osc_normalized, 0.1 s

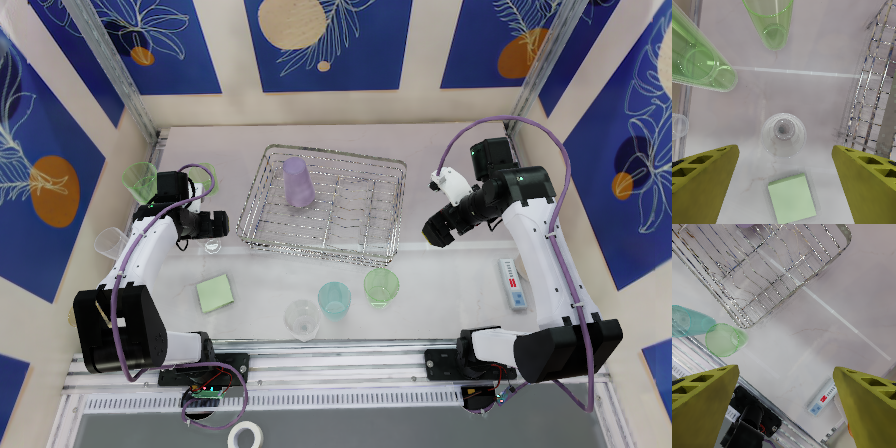R 248 -241 234, 32 26 -91, 63 -78 0, 93. L 317 331 116, 46 5 -89, 8 -100 -1, 92. Camera -191 -7 950, 52 0 -85, -2 -100 -1

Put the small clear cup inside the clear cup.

[0.000, 0.000, 0.000, 0.000, 0.000, 0.000, -0.99, 0.000, 0.000, 0.000, -0.002, -0.004, 0.000, -1.00]
